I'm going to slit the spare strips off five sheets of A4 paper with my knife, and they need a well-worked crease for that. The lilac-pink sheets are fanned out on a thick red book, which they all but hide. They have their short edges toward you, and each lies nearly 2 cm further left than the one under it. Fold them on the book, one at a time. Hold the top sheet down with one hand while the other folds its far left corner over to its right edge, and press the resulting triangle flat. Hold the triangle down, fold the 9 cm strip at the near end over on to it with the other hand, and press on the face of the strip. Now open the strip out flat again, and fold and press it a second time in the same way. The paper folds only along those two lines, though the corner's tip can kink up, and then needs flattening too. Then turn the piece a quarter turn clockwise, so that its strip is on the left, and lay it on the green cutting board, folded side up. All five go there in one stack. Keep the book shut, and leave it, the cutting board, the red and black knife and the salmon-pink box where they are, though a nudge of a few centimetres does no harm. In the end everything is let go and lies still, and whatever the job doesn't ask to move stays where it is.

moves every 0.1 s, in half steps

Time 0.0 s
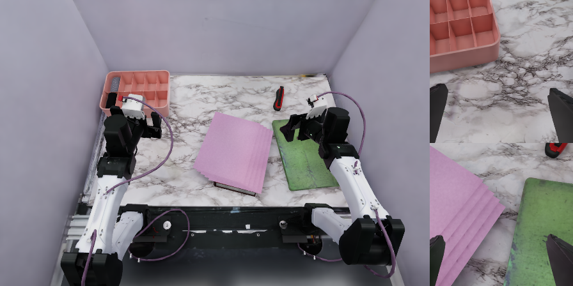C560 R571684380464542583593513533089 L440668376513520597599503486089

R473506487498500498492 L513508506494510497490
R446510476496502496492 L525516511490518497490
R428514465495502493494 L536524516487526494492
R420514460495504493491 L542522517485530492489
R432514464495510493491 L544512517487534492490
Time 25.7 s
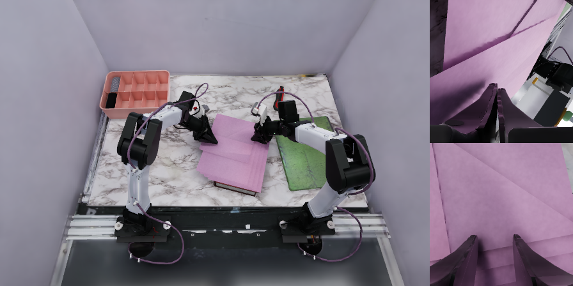C560 R539716388428560535546504589031 L500716379581559496559420510000

R508542485487502490500 L423466537521502458500
R508542485487502490500 L424474531519502462500
R508542485487502490500 L422496529514502467500
R508542485487502490500 L423518525511504475500
R508542485487502490500 L429530520506504481500
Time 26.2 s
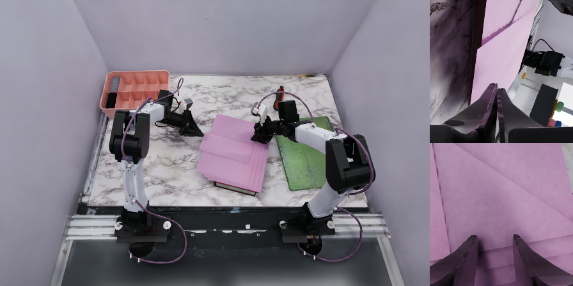C560 R539716388428560535546504589031 L486714386591542501542409506000

R508542485487502490500 L454538513508504487500
R508542485487502490500 L477544503507504491500
R508542485487502490500 L500548498509504495500
R508542485487502490500 L508556497506502497500
R508542485487502490500 L533546490506500497500
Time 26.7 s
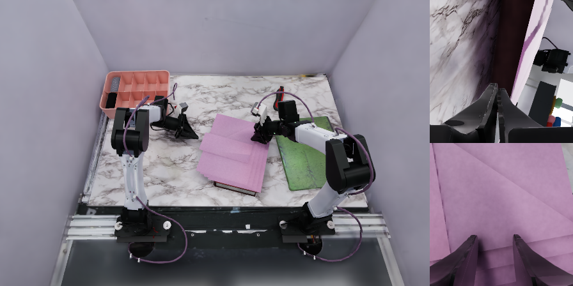C560 R539716388428560535546504589031 L482723387592539500539408504000

R508542485487502490500 L557532480
R508542485487502490500 L552514484
R508542485487502490500 L534496498506498499500
R508542485487502490500 L508482515510494499500
R508542485487502490500 L492478519510492501500
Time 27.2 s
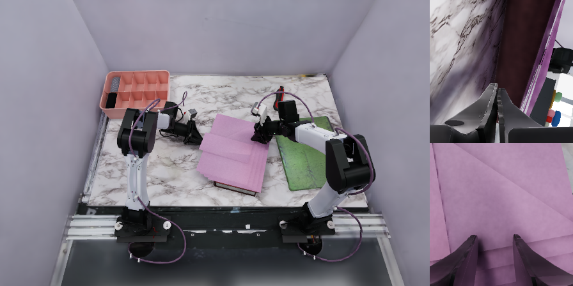C560 R539716388428560535546504589031 L490727383593537497537407504000

R508542485487502490500 L490468515508494501500
R508542485487502490500 L488458513508494501500
R508544485485502490500 L488444513508494501500
R508542485487502490500 L490430513508494501500
R508542485487502490500 L493416505510494501500
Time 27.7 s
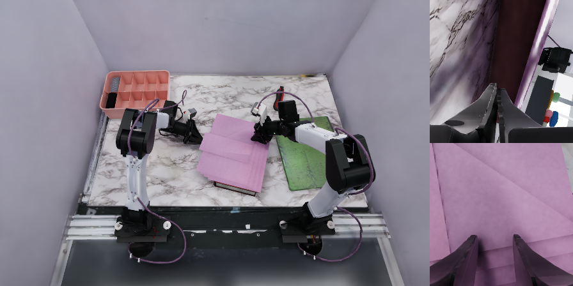C560 R539716388428560535546504589031 L490724382593537497538407505000

R508542485487502490500 L496408498510494501500
R508542485487502490500 L496408479510494501500
R508544485485502490500 L496412461506496501500
R508544485485502490500 L493426441
R508542485487502490500 L490444432500498504500
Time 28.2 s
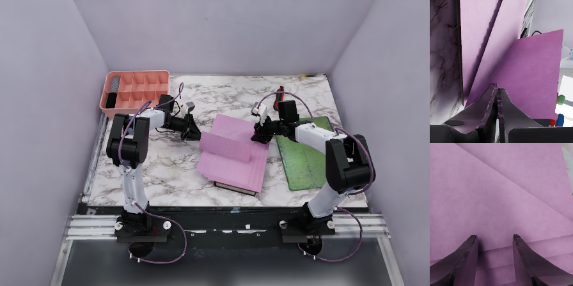C560 R539716388428560535546504589031 L489710378593537500537407501000

R508542485487502490500 L485468426
R508544485485502490500 L481482423499500506500
R508544485485502490500 L477502425501500506500
R508542485487502490500 L474514427505502507500
R508542485487502490500 L473532434507502507500
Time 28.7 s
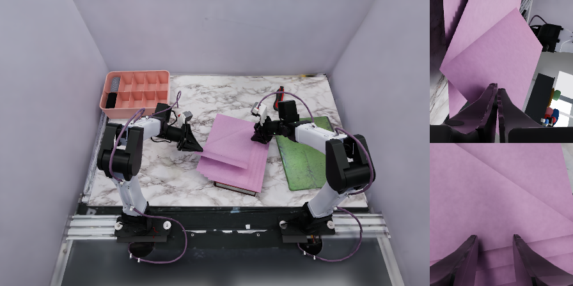C560 R539716388428560535546504589031 L487709365592538497538408505000

R508542485487502490500 L473544440507502507500
R508544485485502490500 L473550459509500507500
R508544485485502490500 L471552474511498505500
R508542485487502490500 L453532505516498504500
R508542485485502490500 L439520521514498504500
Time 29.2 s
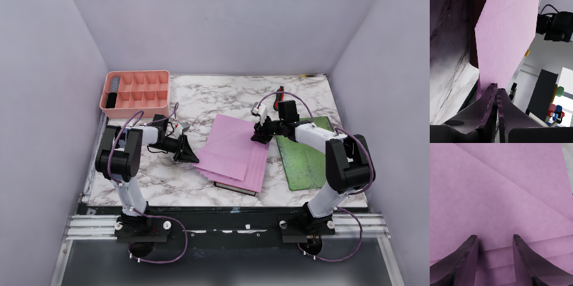C560 R539716388428560535546504589031 L482716357592539495540408504000

R508544485485502490500 L432510526510498503500
R508542485485502490500 L450504518508500503500
R508542485485502490500 L466512502
R508542485485502490500 L479522493
R508542485487502490500 L482526496
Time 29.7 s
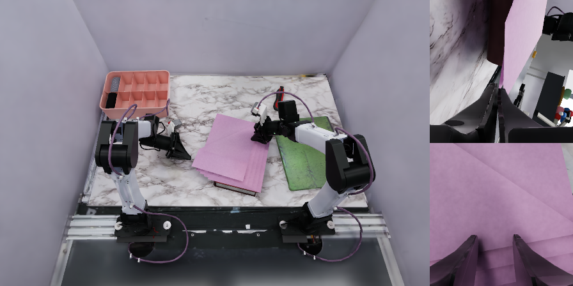C560 R539716388428560535546504589031 L475718360592540497540408501000

R508542485485502490500 L486526500
R508544485485502490500 L490522501
R508542485485502490500 L494522501
R508542485487502490500 L496524502
R508542485485502490500 L496528502
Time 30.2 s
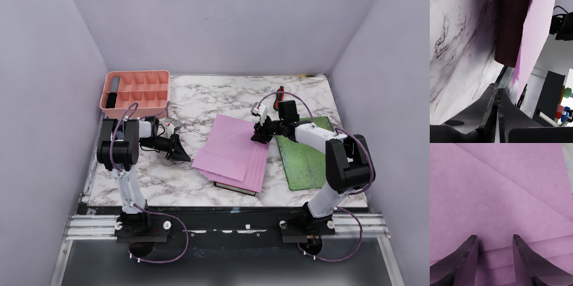C560 R539716388428560535546504589031 L475721360592540497540408500000

R508542485485502490500 L498528498
R508544485485502490500 L497524494
R508542485485502490500 L497518492
R508542485485502490500 L497514494
R508542485487502490500 L497512492
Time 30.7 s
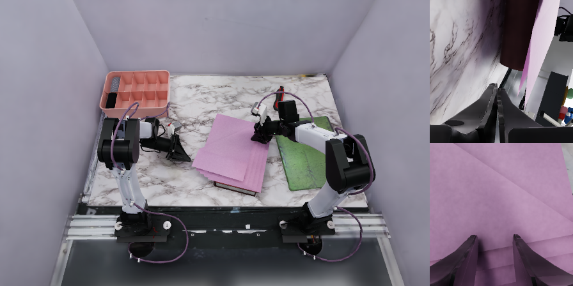C560 R539716388428560535546504589031 L475723361592540497540408499000

R508542485487502490500 L497512492
R508542485485502490500 L497512492496496504500
R508544485485502490500 L497510492496498504500
R508542485485502490500 L496506496
R508542485485502490500
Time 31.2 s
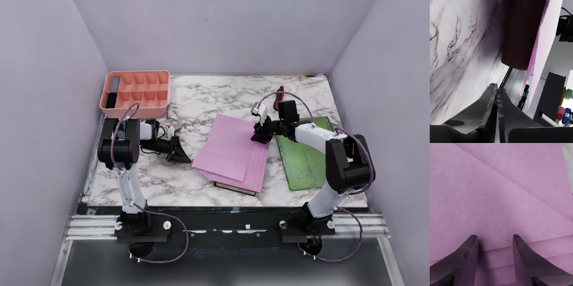C560 R539716388428560535546504589031 L475724360592540497540408500000

R508542485487502490500
R508542485485502490500 L498502502
R508542485485502490500
R508542485485502490500
R508542485487502490500
R508542485485502490500
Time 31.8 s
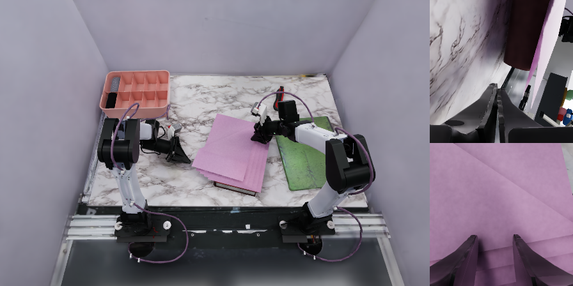C560 R539716388428560535546504589031 L474725359591541497541409500000

R508542485485502490500 L523502497
R508542485485502490500 L545504491
R508542485485502490500 L543502491
R508542485485502490500 L534490498
R508542485487502490500 L512476516510498497500
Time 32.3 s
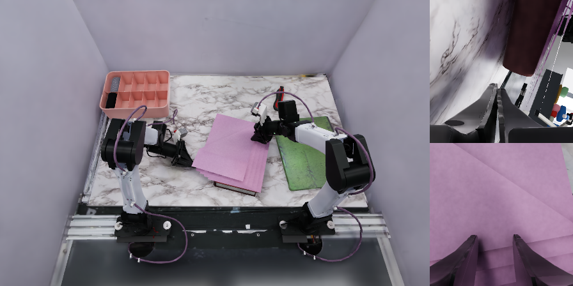C560 R539716388428560535546504589031 L480727356591542494542409504000

R508542485487502490500 L502472516510498497500
R508542485485502490500 L501464510508500499500
R508542485485502490500 L499456508506500499500
R508542485485502490500 L499444510506500499500
R508542485485502490500 L501436512506500499500
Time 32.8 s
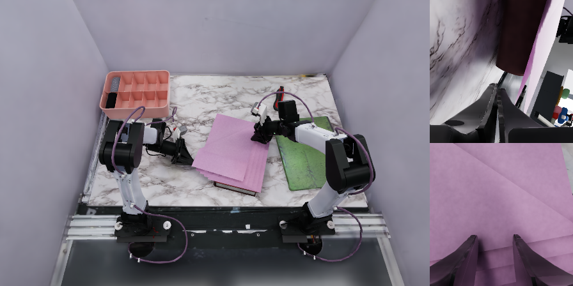C560 R539716388428560535546504589031 L480724357591542495542409503000

R508542485485502490500 L506428519508500499500
R508542485487502490500 L511422523506500499500
R508542485487502490500 L520420535
R508544485485502490500 L527422541504498500500
R508544485485502490500 L536432551
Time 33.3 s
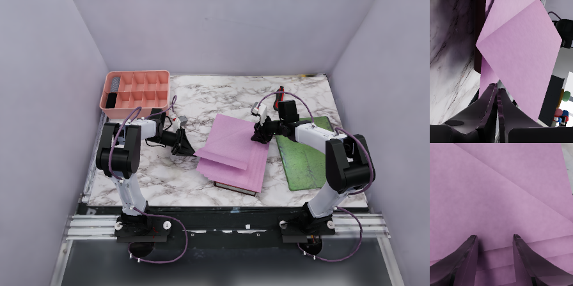C560 R539716388428560535546504589031 L481714362591542497542409502000

R508542485485502490500 L540440553502496502500
R508542485485502490500 L541454559
R508542485485502490500 L541472563502496504500
R508542485485502490500 L545496562
R508542485485502490500 L550516558500496504500
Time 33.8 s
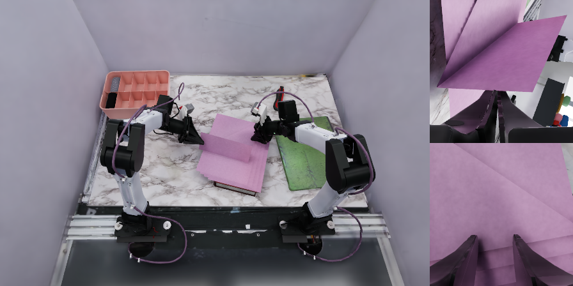C560 R539716388428560535546504589031 L489708373590544498544410502000

R508542485485502490500 L568518538502494514500
R508542485485502490500 L584510526507494525500
R508542485485502490500 L570496520511494523500
R508542485485502490500 L574490523513494526500
R508542485485502490500 L574492525515490530500
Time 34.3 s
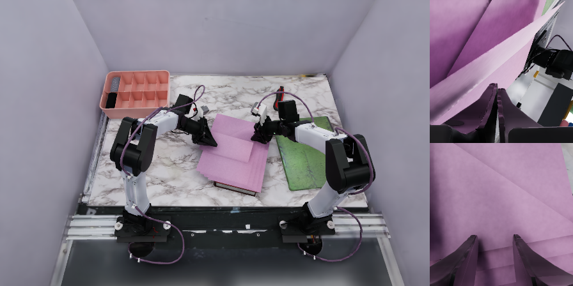C560 R539716388428560535546504589031 L501712373584554496554416503000

R508542485487502490500 L558488525513490526500
R508542485485502490500 L569492516513492530500
R508542485485502490500 L571498510508490533500
R508542485485502490500 L555500514507490529500
R508542485485502490500 L535520514501492522500
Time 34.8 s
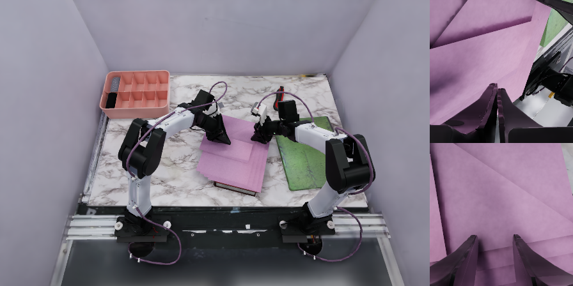C560 R539716388428560535546504589031 L515710374573568503568427498000

R508542485485502490500 L509544511494492517500
R508542485485502490500 L496554514490492513500
R508542485487502490500 L498548514491494511500
R508542485485502490500 L493538511495496511500
R508542485485502490500 L489532509499496512500
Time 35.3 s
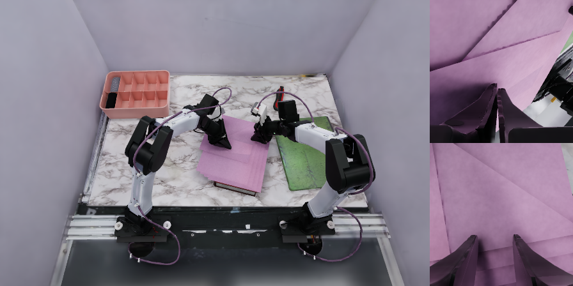C560 R539716388428560535546504589031 L516718373568574499574433505000

R508544485485502490500 L485534506498498514500
R508542485485502490500 L485536506498498514500
R508542485485502490500 L483540504498498516500
R508542485485502490500 L480546502498498518500
R508542485485502490500 L478552501498496520500
R508542485485502490500 L474556499495496522500
R508542485485502490500 L472562499495496524500
R508542485485502490500 L470566497495496526500
R508542485487502490500 L470566497495496526500
R508542485487502490500 L470566497495496526500
R508542485485502490500 L470566497495496526500
R508542485485502490500 L470566497495496526500
R508542485485502490500 L470566497495496526500
R508542485487502490500 L470566497495496526500
R508542485485502490500 L470566497495496526500
R508542485485502490500 L470566497495496526500
R508542485485502490500 L470566497495496526500
R508542485485502490500 L482538498496498516500
R508542483485502490500 L494510499499500506500
R508542483485502490500 L500494500500500500500
R508542485487502490500 L500470500
R508542485485502490500 L500444502
R508542485485502490500 L471442503501502488514
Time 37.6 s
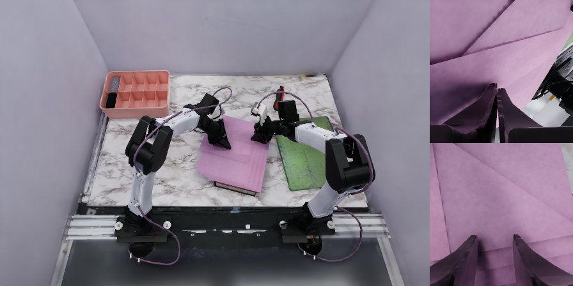C560 R539716388428560535546504589031 L515717373567575498575434507000

R508542485485502490500 L447444506505506472509
R508542485487502490500 L423452507507508459515
R508542483485502490500 L413454504508512451505
R508542483485502490500 L423452501512518445513
R508542485485502490500 L432450496517522442508
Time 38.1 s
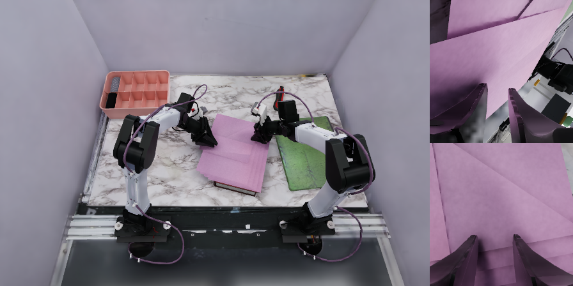C560 R539716388428560535546504589031 L499715375579561496561422512020

R508542483485502490500 L434448494519524440514
R508542483485502490500 L430452492519524438508
R508542483485502490500 L426470493514520447515
R508542483485502490500 L424494495509518459510
R508542483485502490500 L439502501506514468507
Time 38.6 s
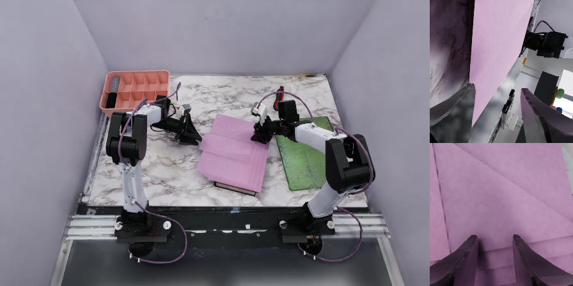C560 R539716388428560535546504589031 L484712376591541495541409504039

R508542483485502490500 L472516497507512477500
R508542483485502490500 L502528486506510481500
R508542483485502490500 L541524479506508485500
R508542485485502490500 L570518474506506487500
R508542483485502490500 L567506480503504488500
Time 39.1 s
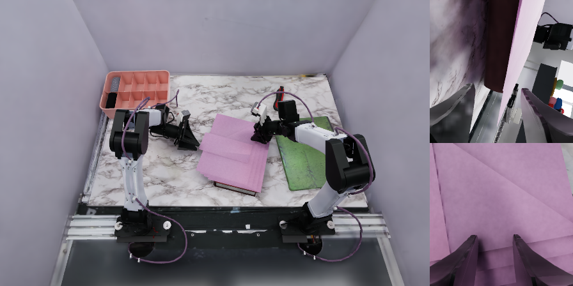C560 R539716388428560535546504589031 L484721373593535490536407503040

R508542483485502490500 L551484496507502489500
R508542483485502490500 L524462517514498487500
R508542483485502490500 L506454519513498489500
R508542483485502490500 L503446510509500489500
R508542485485502490500 L501440506507500489500
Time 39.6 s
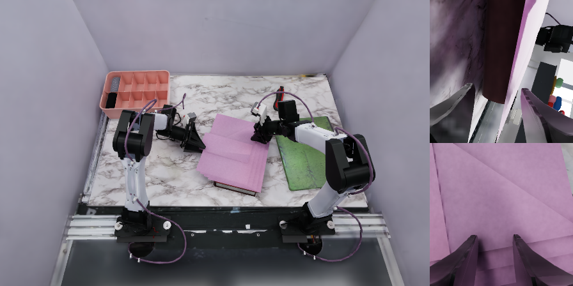C560 R539716388428560535546504589031 L488722373593535490536407502040

R508542483485502490500 L501428506507500491500
R508542483485502490500 L503416506509500489500
R508542483485502490500 L507410507509500489500
R508544483485502490500 L509410507507500489500
R508542483485502490500 L519418506507502491500
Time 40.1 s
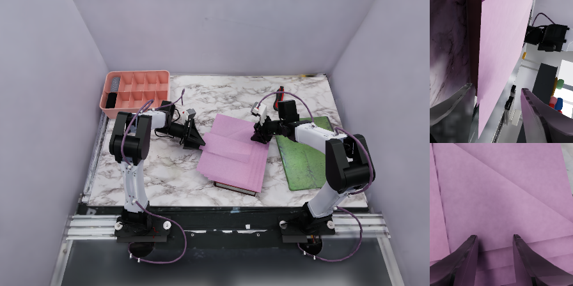C560 R539716388428560535546504589031 L488715373593535491535406501040

R508542483485502490500 L530424503505502491500
R508544483485502490500 L544430501505502491500
R508544483485502490500 L554434500507502491500
R508532487489502493500 L551440498509504491492
R505520489491502493500 L539450496509502491492
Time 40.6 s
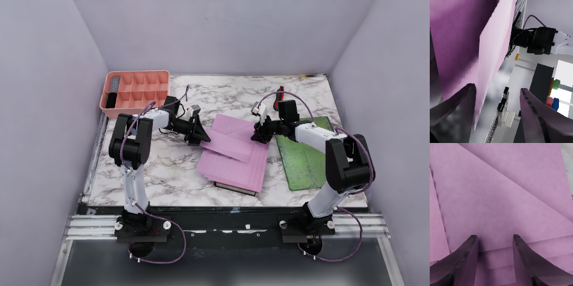C560 R539716388428560535546504589031 L494709374594534491534406502036

R503504494496500496500 L527458495507502493480
R500488498500500498500 L523462493505502495485
R500458498 L521462490507504495480
R500430498 L521464490507504495489
R500420498 L517466490509504495493
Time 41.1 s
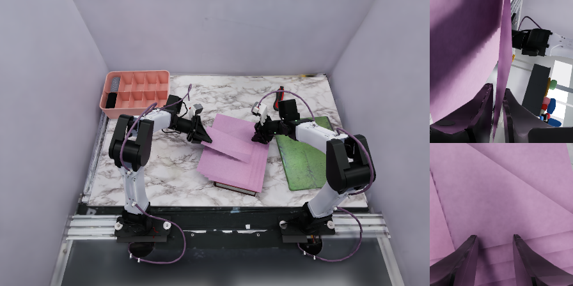C560 R540715386429563532546508588031 L497707373594533491533406503007

R504396502521502494500 L511466493509502495500
R509378505542502489500 L507466495509502495500
R515366506556502484509 L507462495509502495493
R516364504565500481509 L507458495509502495493
R518380500565502477511 L506446497508502497500
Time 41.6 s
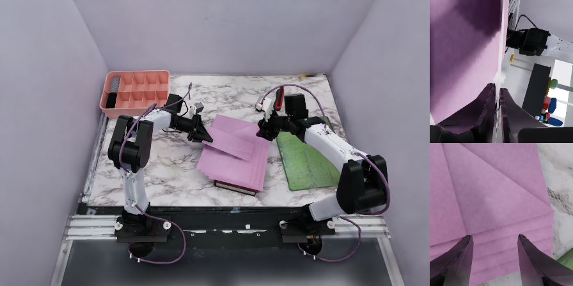C560 R543698384434561544548488587040 L497705373594532491532405502004

R522396499561502475506 L504440498506502499500
R520406498559504475508 L516440518499500494500
R520406502561504475505 L530440538493498489500
R516414502563506475508 L540442553488496484498
R514416502565506475505 L549448560484498480498
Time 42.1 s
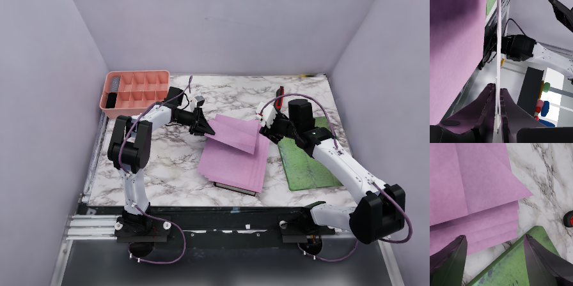C560 R546688379444558560543458580052 L500698379595530493530405506003

R509418507569506478508 L552458558480498478498
R509414511573506480505 L554460555478498477498
R504414515575508481507 L553454546481498476498
R502412514577508483500 L555448545483500474498
R500410514577508483507 L554448539485500472498
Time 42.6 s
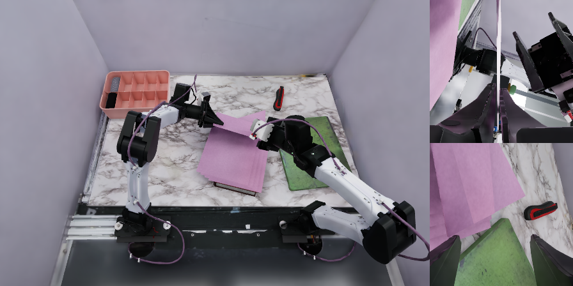C560 R547687375453548574532431565062 L509695388598520495521405524003

R503408512578508485505 L555450533485500474498
R501404510578510487508 L553452526487500474498
R501402508580510489505 L554454522487500474498
R501400506580510491507 L539460515494500481498
R504398502579510493500 L525466511500500486498
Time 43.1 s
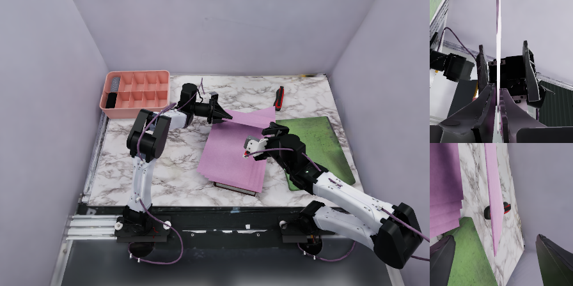C560 R547686373458533584518412543071 L516693392599509495511408537003

R503418512559510495509 L513466508505500491498
R499442522539510496507 L509472507509500493498
R493452539524510501505 L507478507511500495498
R486468547514510500500 L507482507511500495498
R484460554512510503500 L505484505511500495498
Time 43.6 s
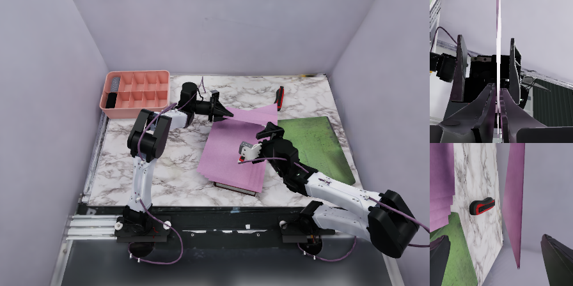C560 R546691375463530588505406534080 L517690393600507495508408537003

R481440560515510508500 L506492503506500497498
R480422568519512512500 L504500500
R480424566519510512500 L504504500
R484426552520508514500 L502504500
R486430547520508514486 L502504502
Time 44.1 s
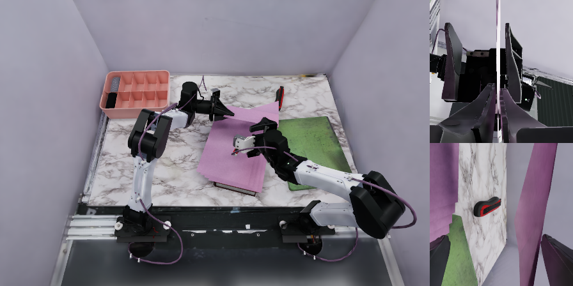C560 R544695383469538587500408540078 L518688393600505495507406534003

R487430543520506514486
R485430545520506514490
R485434541521506512500
R485434539521506512500
R486436535519504512482
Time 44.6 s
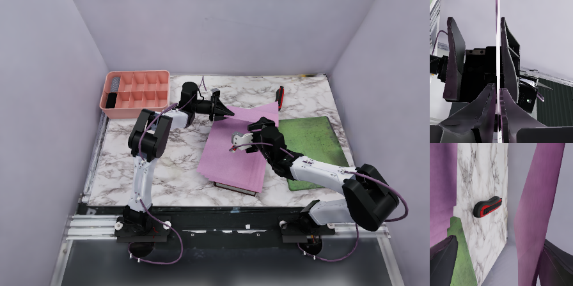C560 R543696386471539587499409540067 L518689393600505495507406534003

R486440535519504512482
R489440529518504514469
R487448525515502512481 L498494498
R488450521515502512468 L498494498
R488460517511500509480 L498492498
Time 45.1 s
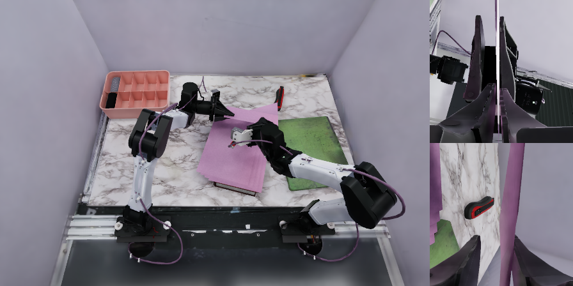C560 R543692389472534590503407536020 L518690393600506495507407536003

R490464515511500509475 L498492498
R490474513507500507487 L498490498
R491478511505500505494 L498490498
R491482509 L498490498
R493482509 L500490498
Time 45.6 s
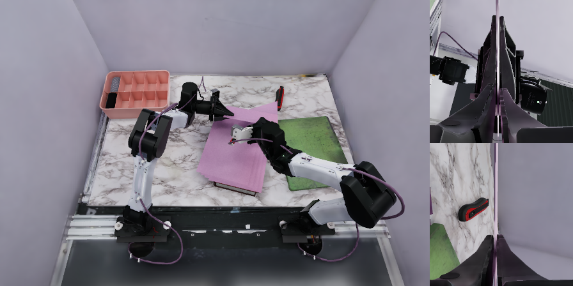C560 R542691390472531591505406534004 L518690394600506496507406534003

R495484507 L500492496
R497486506 L503492494
R498486504 L503494494
R498488502 L503494494
R496488502 L503494494
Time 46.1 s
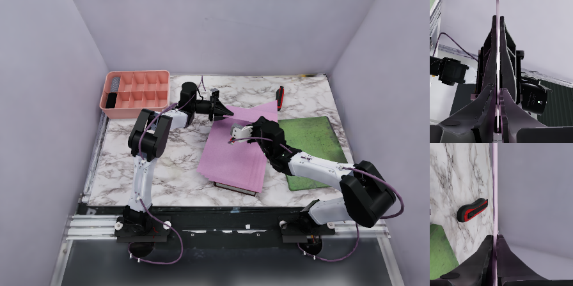C560 R542690391472531591505406534003 L518690394600505496506406535003

R498490502 L503494494
R498490502 L503494494
R498490502 L503496494
R498490502 L503496494
R498492502 L503496494
R498492502 L503496494
R498492502 L503496494
R498492502 L503496494
R498492502 L503496494
R498494502 L501496494500502500522
R498494500 L501498494500502500522
R498494500 L493498495502502500525
R498496500 L479508510502496500507
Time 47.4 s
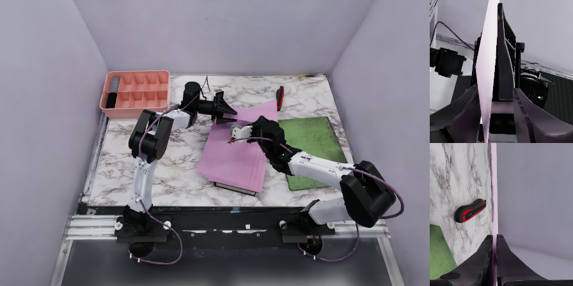C560 R542690391472531591504406534003 L520687390599505490508406535026

R515500496500512502498 L441516525502490502500
R529504491498524502498 L409518534500486502496
R540510489496532502498 L391520536500486502500
R554516482494544499498 L400534529505486507494
R567524478492554499498 L421548517509488513500
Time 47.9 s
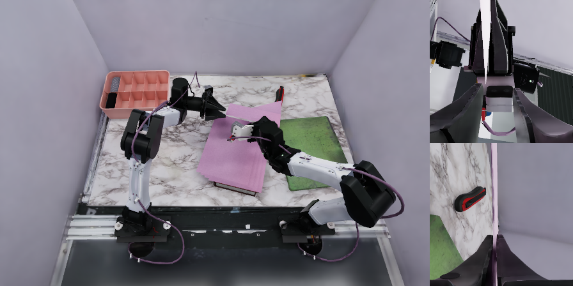C560 R544689391480530593508406532003 L509684392600504491507406533025

R579530475488562497498 L441562509510490517494
R584534472488566497498 L445568506510490519500
R588536470487568494498 L445570508512492520494
R589538466487568492498 L438568515514490520500
R589538464487568492498 L434564516516488520495
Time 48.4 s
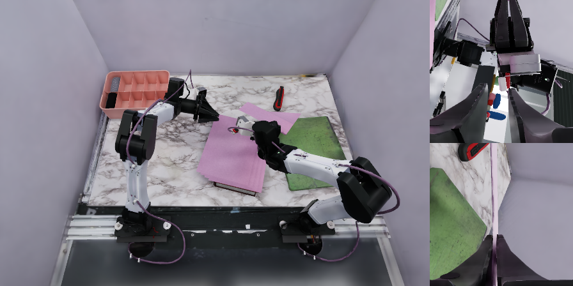C560 R557693388514535593519407532003 L502689390599513492514405527017

R591536460489570493498 L436566513518488520500
R593534459489570491498 L436568511518488522495
R598534457489570491498 L438566511518490522500
R598532453489570489498 L438564513519490524495
R602530452489572487498 L436566511517490524500
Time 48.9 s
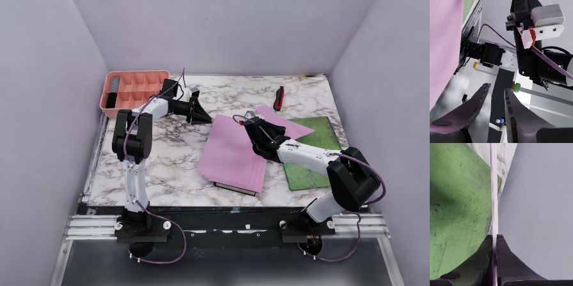C560 R566697385541540582530409530003 L496694390598520495520404518011

R603526448488570484498 L435570508517490524500
R601524445488570484498 L435570508515490526500
R582514449492552483498 L446560510512492521500
R576508449492548483498 L448556510512492520500
R573504448492542481498 L450552510512492518500
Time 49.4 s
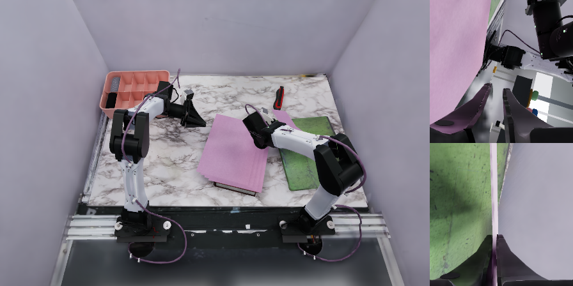C560 R578703381567545559540411523003 L490700389596529499529405511008

R570500456492542481498 L448552512512492518500
R559496461494532481498 L452546511508492517500
R555492462494528481498 L455546509506492515492
R548488465494524481498 L459542507504494515492
R548486469494524481498 L459542507504494515500
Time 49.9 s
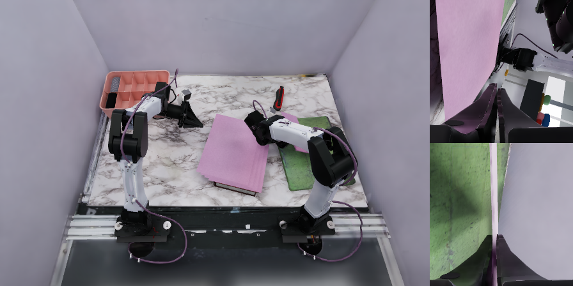C560 R583706379575547546544412518003 L487702389594533500533406506000

R548488471492522479498 L457542507504492515500
R548488469490522479498 L457540509505492513500
R544488469490520479498 L457540507505492513500
R541484473492516481498 L459540505505492513500
R536482472492512481498 L461540504501494512500
